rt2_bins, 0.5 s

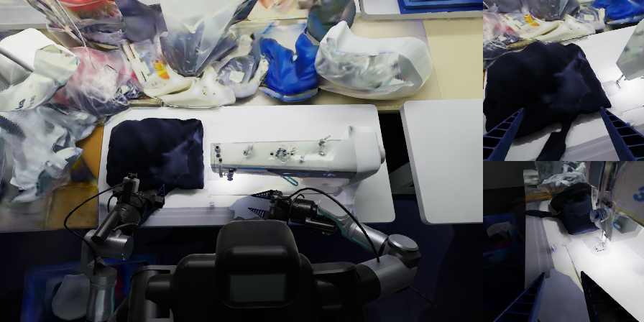R 291 -39 100, 25 93 -28, 96 -26 0, 49. L 345 321 230, 79 -20 -57, -26 -96 -2, 103. Camera 70 2 1323, 30 0 -95, -3 -100 0

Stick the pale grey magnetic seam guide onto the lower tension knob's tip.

0 137 202 90 128 127 168 165 128 128 128 128 128 128 0
